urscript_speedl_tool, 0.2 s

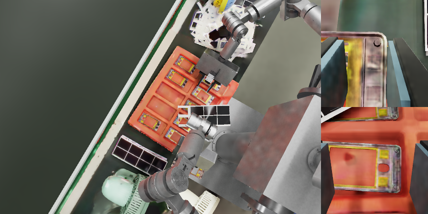R 179 1147 222, -35 77 -53, -84 0 55, 40. L 93 1143 -112, -24 85 -47, -89 -1 45, 20. Camera 1268, -1 99 11, 100 1 0

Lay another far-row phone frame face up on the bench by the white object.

speedl(in_tool([0.000, 0.000, 0.000, 0.00, 0.00, 0.00]), a=5) # right
rq_move(131) # right
speedl(in_tool([-0.003, 0.001, 0.000, 0.00, 0.00, 0.00]), a=5) # left
rq_move(228) # left
